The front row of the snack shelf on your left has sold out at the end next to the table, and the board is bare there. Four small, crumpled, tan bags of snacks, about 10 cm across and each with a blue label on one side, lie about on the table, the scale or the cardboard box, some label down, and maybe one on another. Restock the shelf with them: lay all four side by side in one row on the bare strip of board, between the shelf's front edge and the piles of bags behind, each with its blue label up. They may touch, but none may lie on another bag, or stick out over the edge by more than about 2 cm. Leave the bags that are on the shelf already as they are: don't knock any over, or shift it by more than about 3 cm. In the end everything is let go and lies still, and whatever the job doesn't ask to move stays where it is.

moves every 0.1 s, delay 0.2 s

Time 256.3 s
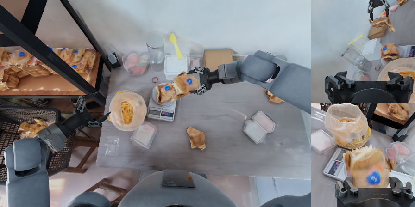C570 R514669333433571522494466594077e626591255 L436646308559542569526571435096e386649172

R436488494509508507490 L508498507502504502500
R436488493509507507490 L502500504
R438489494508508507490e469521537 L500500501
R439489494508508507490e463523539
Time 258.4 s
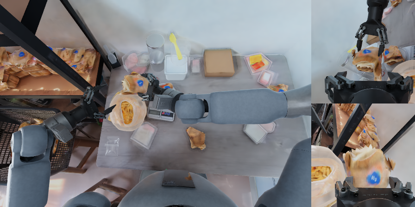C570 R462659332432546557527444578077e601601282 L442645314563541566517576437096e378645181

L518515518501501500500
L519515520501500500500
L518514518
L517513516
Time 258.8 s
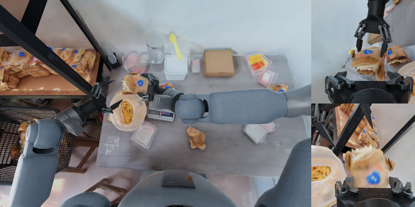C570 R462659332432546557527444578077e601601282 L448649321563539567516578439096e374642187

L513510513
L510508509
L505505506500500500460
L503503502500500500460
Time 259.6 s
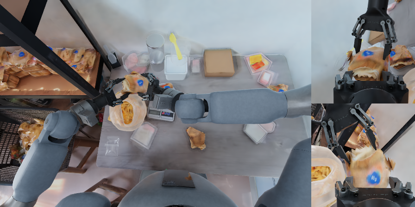C570 R462659333432546557527444578077e601601282 L455654329563539567516578439067e369637197

L501501500500500500460
hold
hold
R500500499500501500528
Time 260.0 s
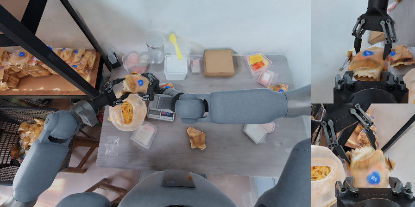C570 R462659333432546557527444578077e601601282 L455654329563539567516578440067e369637197

R500500499500501500528
R499499499500500500524
R502502501500500500508
R502501502
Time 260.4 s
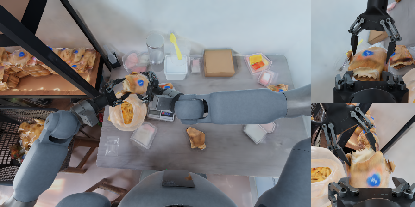C570 R461658332432546557527444578099e601601283 L455655329563539567516578439067e369637197

R502502502
R502502502
R501501501
R502500499
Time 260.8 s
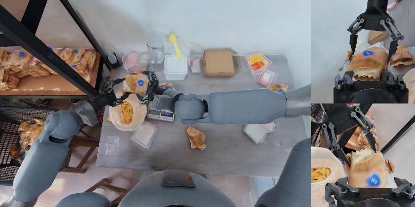C570 R461658332431545557527444578103e601601282 L455655329563539567516578439067e369637197

R503499498
R510494491 L497500499
R515490485e513480490 L495500498500499499490
R522487480499499500500e520474483 L482502495501496496490
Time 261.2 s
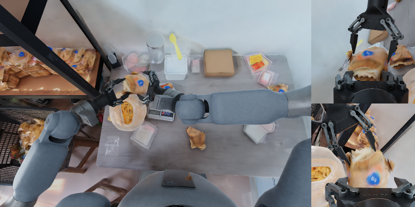C570 R463658332432546557528444578103e602600281 L455655329563539567516578439067e370638196

R528486478498499499500 L471504491501494494490
R531500485494498497500 L454506486501491492490
R528513491491495496500 L442506484502488490490
R529528507487495495500 L433509482501486489490
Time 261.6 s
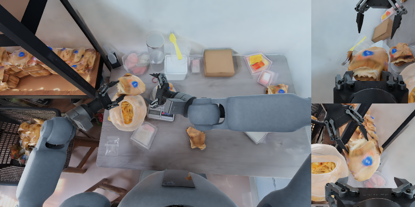C570 R473655325432549555526446580103e611593274 L446655326561534571525578442066e376644186

R529540518484494494500e503489494 L432509480501486488490
R530545525483494493500e495492504 L430509480502486488490
R531547527483495492500 L430510480502486488490
R529543528484494492500 L429510481501485488490
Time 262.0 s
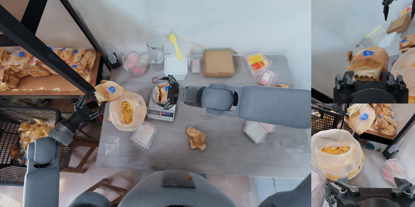C570 R484669325432564535513464592103e615589269 L420657318552521583547573451066e391651167

R529541527484492492500 L429510481501485488490
R528532527487491493500 L430510486500485488490
R527527527489490493500 L430512492499485488490
R522518522492491494500 L431512503497485488490
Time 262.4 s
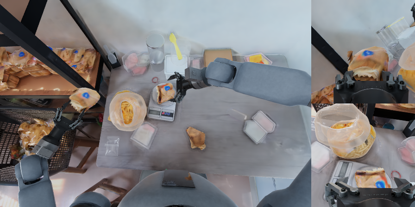C570 R495686332437577508498488599103e608589275 L392660311537511592568564465066e401653159

R517512519495493495500 L431513511495485487490
R510507512498496497500 L432511518494485488490
R505504507 L431511521493485488490e481508528
R502502501 L433511523493485487490e480507531
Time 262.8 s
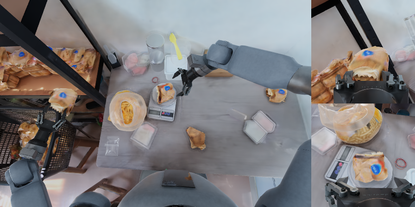C570 R503693339443582492485500599103e599590282 L364665313518511598585548478066e399655163

L432510523493485486490
L434512522493485487490
L433513522493485487490
L434514522493485487490
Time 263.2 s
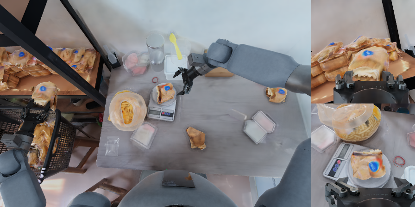C570 R504694340444582492485500599103e598591283 L336669323500520598595529494066e390656176

L432513522493484487490
L436514522493486487490
L439514522494487488490
L446516523495489491490e483487550
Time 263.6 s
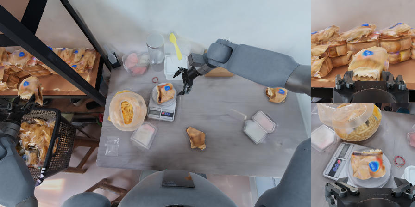C570 R504694340444582492485500599103e598591283 L309674333484532593598511513066e379653193

L455519524496492494490
L468521522498496496490
L476521520
L484522514
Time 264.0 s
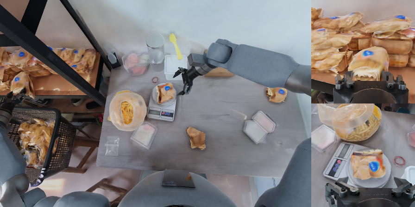C570 R504694340444582492485500599103e598591283 L290679343476540589597502525066e372647212

L490521510
L495518506
L499516504
L500512501500500500519
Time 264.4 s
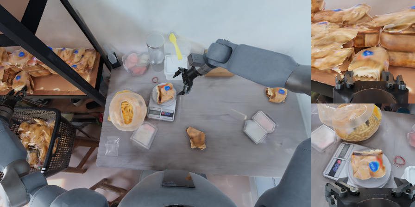C570 R504694340444582492485500599103e598591283 L284687349476540588597501526066e372644225

L501508501500500500519
L501505501500500500516
L502503501500500499506
L502503500
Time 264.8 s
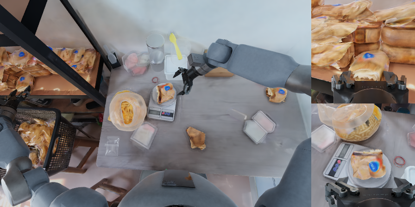C570 R504694340444582492485500599103e598591283 L284690350475540588596501526081e372645228

L502503500
L502502500
L502502500
L501502500
hold
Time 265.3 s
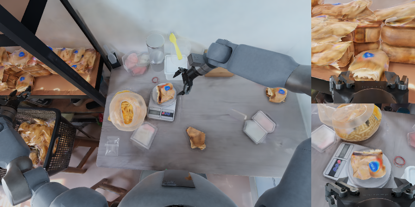C570 R504694340444582492485500599103e598591283 L284691350476540588596501526083e372645229

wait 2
R497503500499500499500 L502498496
R495507499 L502495492
R490514498499502498500 L504489484
R488519498499503497500 L506483478
